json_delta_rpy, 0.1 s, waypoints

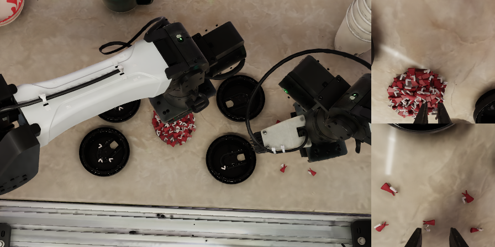R 183 -221 30, 6 5 -100, 98 21 7, 32. L 239 -2 39, 1 -3 -100, 49 -87 3, 13. Camera 1 6 860, 24 -2 -97, -1 -100 1

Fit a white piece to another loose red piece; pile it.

{"right": {"position": {"x": -0.1, "y": 0.5, "z": -0.1}, "rotation": {"roll": 0.0, "pitch": 0.3, "yaw": 0.1}}, "left": {"position": {"x": -3.4, "y": 7.3, "z": -2.6}, "rotation": {"roll": 1.3, "pitch": 0.4, "yaw": -0.2}, "grip": 0.10}}
